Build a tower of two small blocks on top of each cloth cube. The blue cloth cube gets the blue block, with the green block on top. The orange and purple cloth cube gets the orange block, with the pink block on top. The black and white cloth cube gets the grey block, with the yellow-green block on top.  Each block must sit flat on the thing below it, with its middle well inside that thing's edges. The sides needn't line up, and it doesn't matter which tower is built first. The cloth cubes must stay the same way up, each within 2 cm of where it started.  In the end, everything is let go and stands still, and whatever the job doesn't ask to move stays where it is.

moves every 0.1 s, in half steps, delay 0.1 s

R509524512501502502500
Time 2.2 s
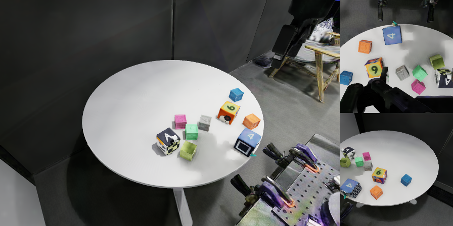C545 R574561357503600499424501435088e643474263

R517546526501504504500
R533592550502506506500
R547626570502508506500
R559654584501508504500
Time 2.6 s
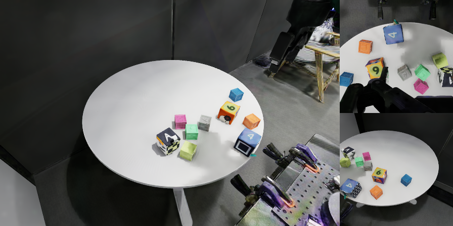C545 R576568361501600499422500438088e642473265

R566668590500510500500
R565672595501510497500
R564672595501508497500
R562672598500508496500
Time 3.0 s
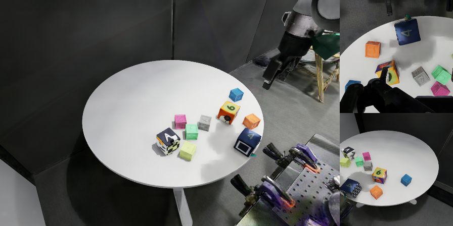C545 R585592373498600500417499444088e634470279

R562674598499508496500
R561674600499508496500
R557674606499510498500
R551666600499508498500
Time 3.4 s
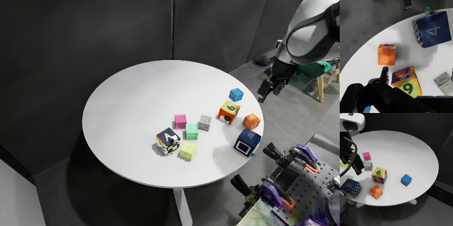C545 R595616384499600500414499448088e622472302

R543662593499506498500
R529644574
R517626558500502500500
R504596542
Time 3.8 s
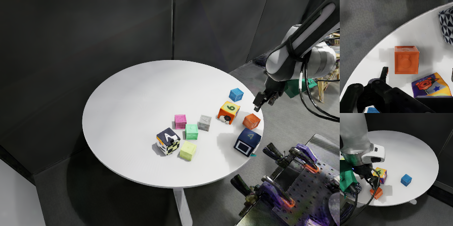C545 R603638394500600499412500452088e613482325

R497570531
R495540526
R494518522
R495504519
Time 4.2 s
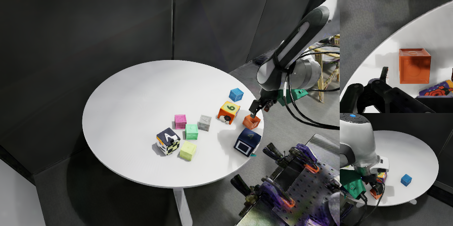C545 R604649396501600498412500453088e610489335

R496500517
R497498514
R498500512
R498502507
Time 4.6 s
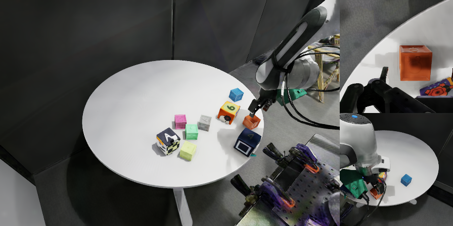C545 R603649398500600499412499453088e610490336

R499502503
hold
hold
hold
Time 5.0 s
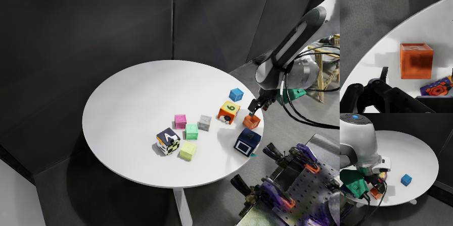C545 R603650398500600499412499452088e610491336

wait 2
R496520510
R492538523
R492560524
R494576522499498498500
R501574502
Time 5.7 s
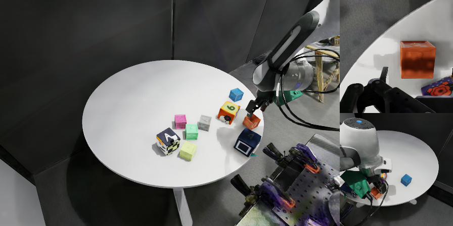C545 R602654400499600500412499452088e609494339

R505564485
R505542485
R503520490
R501504497
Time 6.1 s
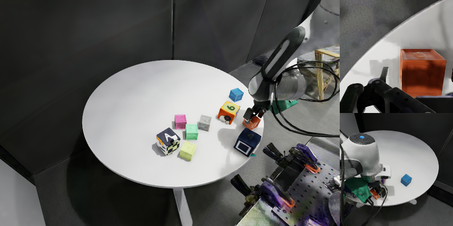C545 R602663399500600499412500452088e608500345

R499496503
R499494503501500502460
R500492500501500502460
R500494500501500502460
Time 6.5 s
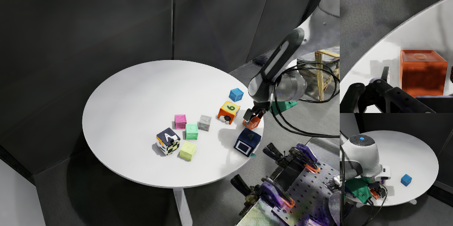C545 R602664399500600499412500452081e608501346

R502492499500500500460
R499492498500500500460
R499492498500500500460
R499468496500500500460
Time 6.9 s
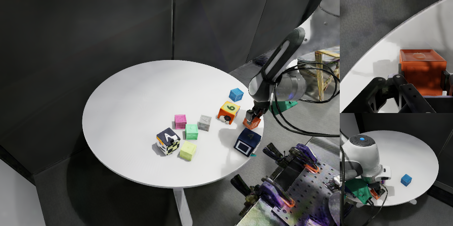C545 R602664399500600500412500452048e609501346

R499444496500500500460
R500396496500500500460
R502356488
R500330483
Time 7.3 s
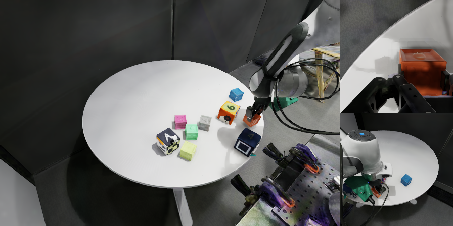C545 R602658402499600501412500452048e610497342

R495318476
R469344482
R446376489497504497490
R416430505496504495490
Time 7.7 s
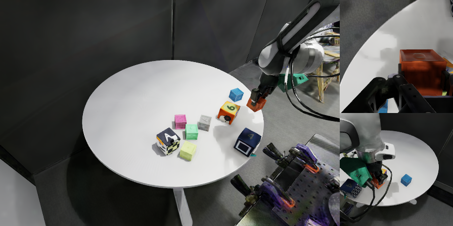C545 R599635404498600502413499450048e612484328

R397472522496504495490
R399516532495504493490
R410546538495504493490
R434566535495504493490
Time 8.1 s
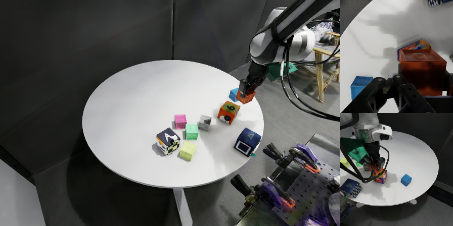C545 R583628407497600502413498450048e609483324

R454574531495506493490
R475564523495506493490
R486552519498506494490
R491536514500506496490
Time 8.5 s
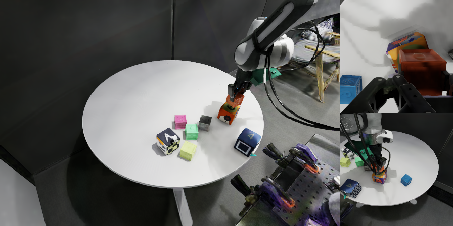C545 R576637410498600500413499450048e603489331

R493524509501506497490
R494518507
R495514504
R497510503
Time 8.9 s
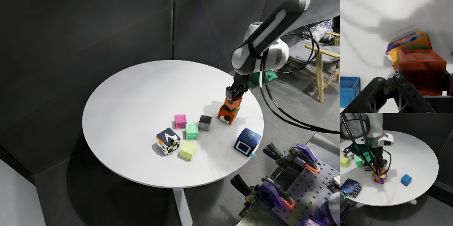C545 R576640411499600500413499450048e602492334

R497508503
R497506503
R496504501
R496504501
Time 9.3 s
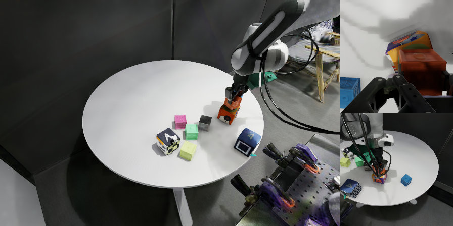C545 R576641411499600500413499451048e601492334

R498504501
hold
hold
hold
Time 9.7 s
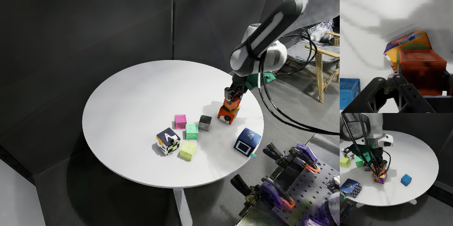C545 R575642411499600500412499453048e601493335

R503498501
R504498500
R504498500
hold
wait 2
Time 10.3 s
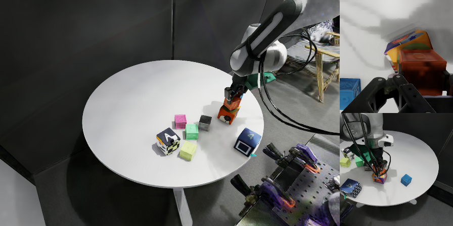C545 R575642411500600500412500453048e601493335

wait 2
R502504499
R502510499
R500512500
R500514500
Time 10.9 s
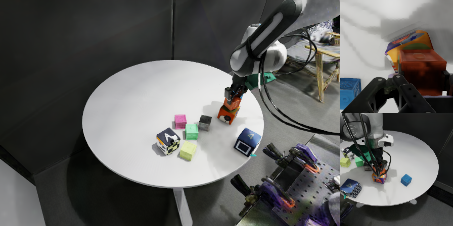C545 R575642411500600500412500452048e601493335

R500512500500500500540
R498508501500500500540
R499504503500500500540
R497502503500500500532
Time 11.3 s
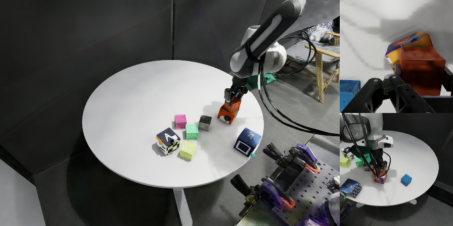C545 R576643411500600500412500452061e600493335

R494474502500500500522
R494448500500500500513
R473418491500506500500
R453394480498510501500
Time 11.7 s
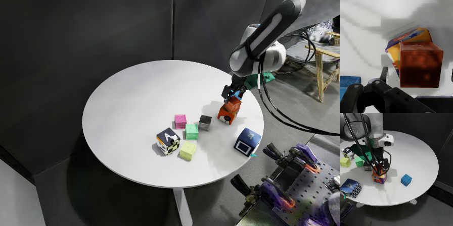C545 R575641413500600501412501453088e600493334

R412410464496518500500
R379438451496526500500
R351482443496532500500
R337518442495534498500
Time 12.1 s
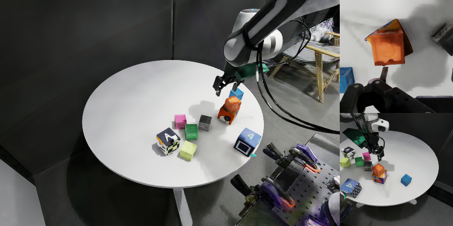C545 R560629410499600502408500461088e598489328

R335548447495536498500
R334568456495536498500
R350582465495534498500
R362588473495532498500
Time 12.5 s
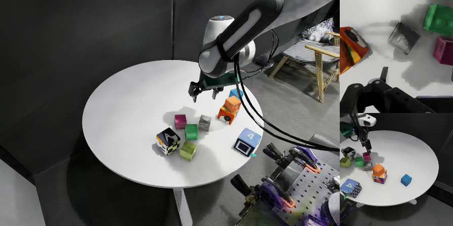C545 R534634401500600502403500477088e587494325

R389584481494528500500
R411578488494524500500
R442564495494516502500
R463550500494512502500
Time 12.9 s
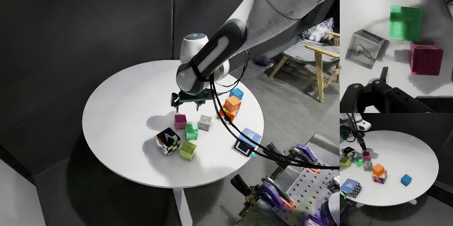C545 R518646396501600502401501490088e576504327

R478530500494508502500
R486514501494506502500
R488504498495504504500
R492500497494504502500
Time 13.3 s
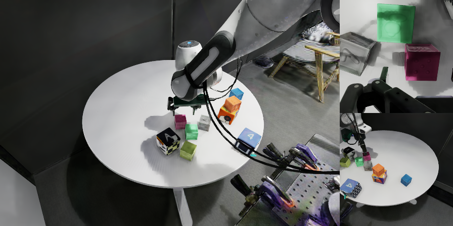C545 R515651397502600502400502492088e573509328

R495498493494504502500
R495500493494504502500
R497500493
R500500494
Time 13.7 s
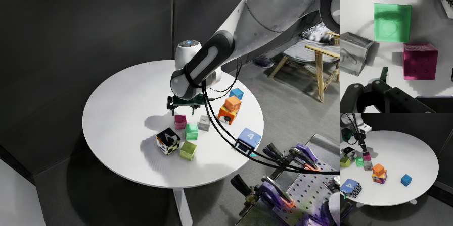C545 R514651397501600501400501494088e572510328

R500500496
hold
hold
hold
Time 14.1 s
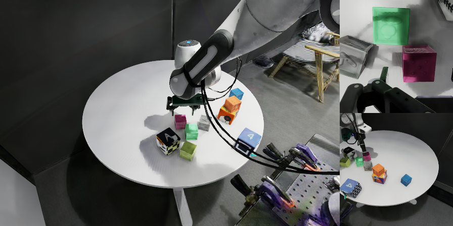C545 R514651396501600500400501495088e572510328

hold
hold
hold
hold
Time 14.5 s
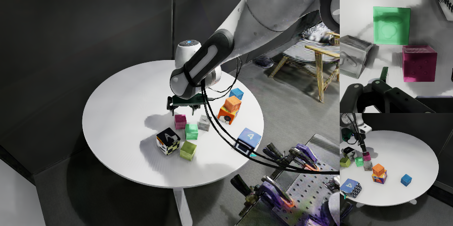C545 R514651396500600500400500494088e573510329

hold
hold
R492518512500498500500
R484534526500496500500
R482556526
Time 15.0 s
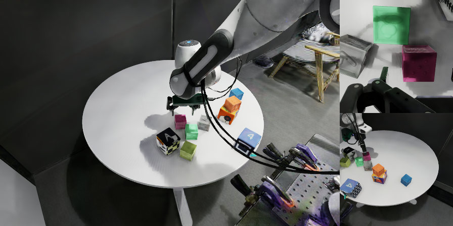C545 R514652397500600500400500493088e572511329

R484570526
R497568510
R509560494
R506536493
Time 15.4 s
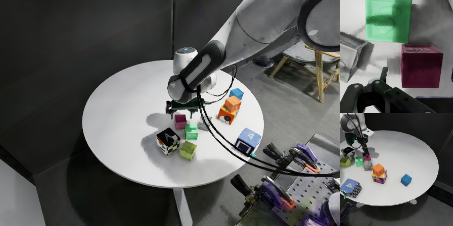C545 R513660398501600498400501492088e570517332

R501518497
R499504503
R498498505
R498496505503500503460
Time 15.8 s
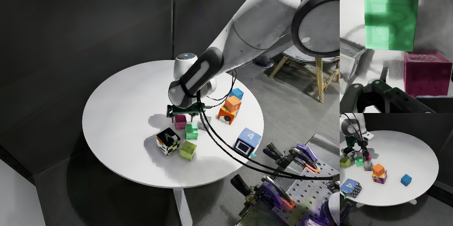C545 R514664397502600498400501492088e570520333

R498496505503500503460
R499496503503500503460
R502496499503500501460
R503498497501500502460
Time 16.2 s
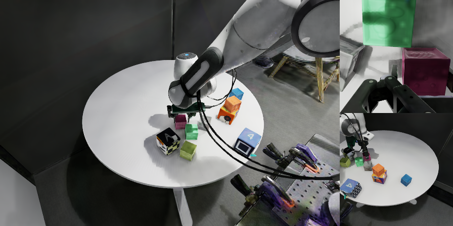C545 R513664399500600499400500492060e570520333

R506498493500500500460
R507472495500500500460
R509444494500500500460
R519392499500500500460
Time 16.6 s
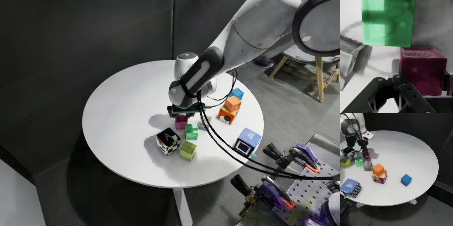C545 R513663399500600500400500492048e570518332

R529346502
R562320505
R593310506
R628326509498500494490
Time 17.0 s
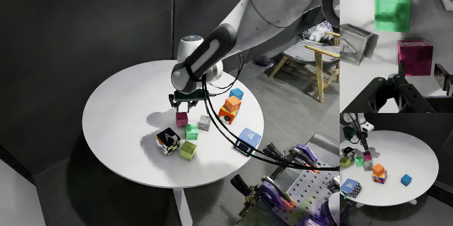C545 R515645401497600501400497493043e576507329

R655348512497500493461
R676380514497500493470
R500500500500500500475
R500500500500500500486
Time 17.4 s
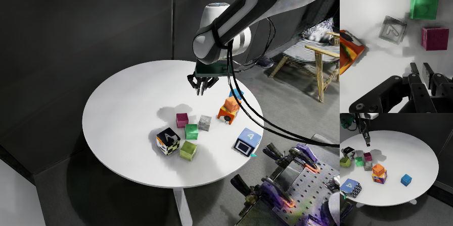C545 R534624406497600501400497494009e588492324

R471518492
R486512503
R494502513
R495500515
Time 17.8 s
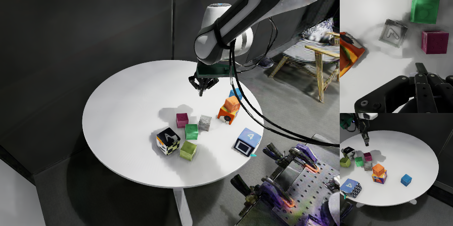C545 R533625404497600500400497492000e589491324

R495500515
R483516511501504497540
R471532509502504495540
R447566502502502493540
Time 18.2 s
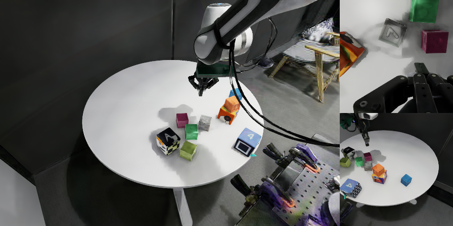C545 R532625404497600500400497492008e588492324

R427594495501500491540
R415608493502500493540
R414612495502500495540
R430598502502500495540
